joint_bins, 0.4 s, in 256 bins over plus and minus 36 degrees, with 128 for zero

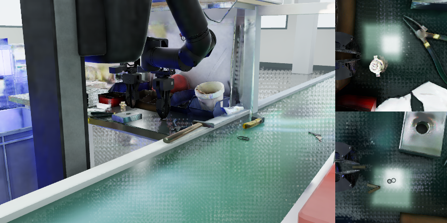R joints -41 -5 82 -89 52 77 89, 331 36 20, -1 0 -100, 100 5 -1, 12. L joints -66 51 -90 -75 -52 -52 -44, 417 301 13, 0 1 -100, 0 100 1, 9. Camera -711 -795 364, 77 60 -24, 61 -79 0

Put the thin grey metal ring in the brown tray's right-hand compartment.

120 125 135 121 118 135 126 35 124 134 130 120 135 125 121 0
